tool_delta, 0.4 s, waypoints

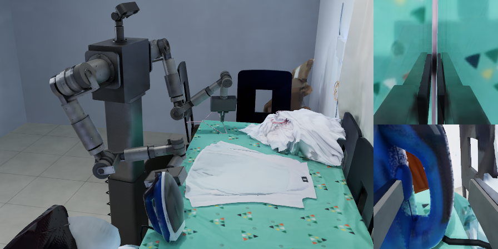R -115 756 1314, -29 8 -95, -91 30 30, 44. L 216 812 2310, -1 97 24, 100 -1 7, 3. Camera 875, 0 34 94, 100 0 0

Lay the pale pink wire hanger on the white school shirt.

R500499499500500500499 L418502481494500542497
